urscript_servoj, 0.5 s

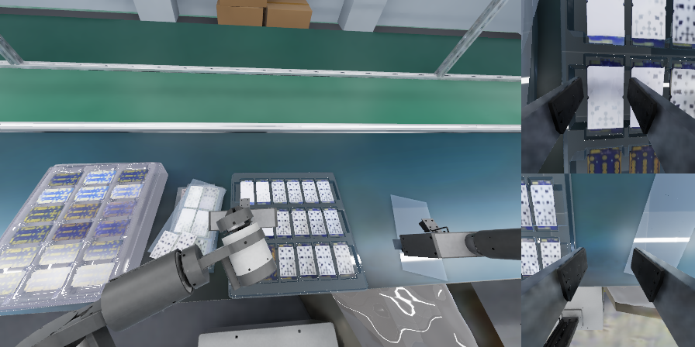R joints 143 -68 39 109 47 -113 -119, 397 -332 115, 25 -1 -97, -1 -100 0, 48. L joints -130 -103 158 -67 -15 82 -68, 511 77 34, 36 -8 -93, -1 -100 9, 48. Camera 284 90 620, 55 -9 -83, -6 -100 7
servoj([2.5013, -1.1871, 0.6832, 1.8942, 0.8116, -1.9757, -2.0767]) # right
rq_move(112) # right
servoj([-2.2712, -1.8056, 2.7609, -1.1694, -0.2556, 1.4337, -1.1901]) # left
rq_move(113) # left

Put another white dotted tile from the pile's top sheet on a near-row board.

rq_move(111) # right
servoj([-2.2648, -1.8281, 2.6810, -1.2123, -0.2160, 1.5110, -1.1334]) # left
rq_move(99) # left
